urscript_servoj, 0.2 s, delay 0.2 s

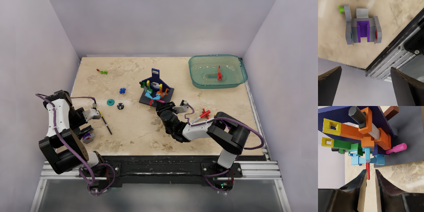R joints 57 100 39 42 49 76, 324 5 113, 96 12 -24, -15 -50 -86, 17. L joints 27 78 60 -77 1 85, 160 420 113, -8 -7 -99, -84 -53 10, 85. Camera -155 12 954, 48 0 -87, 0 -100 0
servoj([0.9979, 1.7455, 0.6791, 0.7339, 0.8474, 1.3275]) # right
rq_move(206) # right
servoj([0.4665, 1.3666, 1.0497, -1.3370, 0.0262, 1.4768]) # left
rq_move(2) # left

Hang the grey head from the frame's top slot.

servoj([0.7908, 1.3115, 0.9678, -1.3212, 0.3659, 1.8609]) # left
rq_move(3) # left
